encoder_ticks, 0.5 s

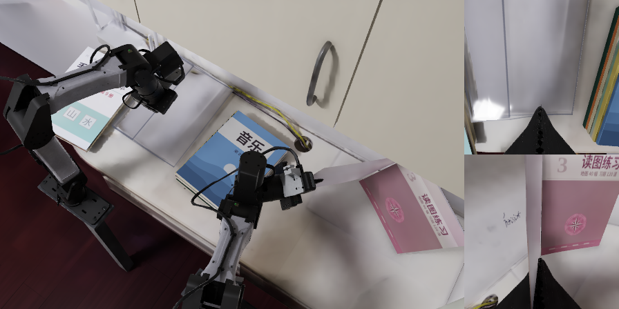R joints 20 62 32 10 58 33, 321 -285 217, 75 -63 -19, -66 -71 -24, 1. L joints -17 88 73 -63 -3 -20, 304 170 137, 21 -1 -98, 5 -100 2, 0. Camera -168 -391 1266, 37 26 -89, 58 -82 0
2281,2758,2407,2156,2711,2421,1,1857,3053,2884,1330,2012,1822,0

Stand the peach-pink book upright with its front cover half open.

2278,2765,2382,2250,2760,2399,0,1857,3053,2884,1330,2012,1822,0
